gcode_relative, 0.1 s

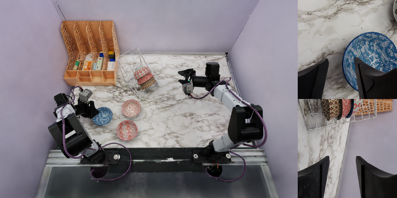R 399 -140 204, 33 88 -33, 41 18 89, 49. L 261 360 66, 60 -48 -64, -46 -86 22, 50. Camera -168 42 961, 49 -1 -87, -1 -100 0

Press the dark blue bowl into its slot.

T1 G91 G1 X0.0 Y0.0 Z0.0 A0.0 B0.0 C0.0 S49.9
T2 G91 G1 X0.0 Y0.0 Z0.0 A0.0 B0.0 C0.0 S50.0
